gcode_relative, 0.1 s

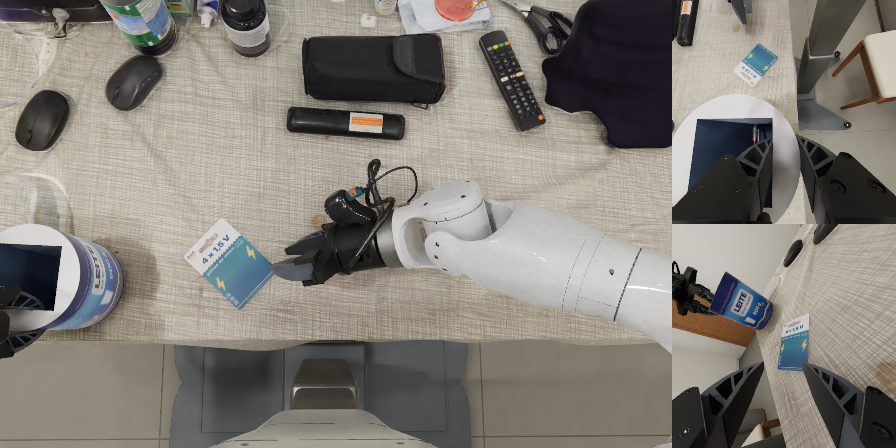R 227 52 70, -10 87 -48, 57 -35 -75, 49. L 148 355 154, 3 -34 -94, -100 4 -5, 27. Camera 153 0 849, 16 -2 -99, 0 -100 2

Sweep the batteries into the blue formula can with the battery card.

T1 G91 G1 X0.6 Y-2.0 Z4.4 A0.0 B0.0 C0.0 S50.1
T2 G91 G1 X1.2 Y0.2 Z-1.8 A0.0 B0.0 C0.0 S0.0
